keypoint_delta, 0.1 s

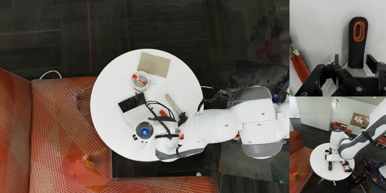R 2 1391 36, 3 100 0, -91 3 -41, 62. Camera 1422, -1 99 16, 100 1 0

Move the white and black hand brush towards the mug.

R496512499488502498496498502
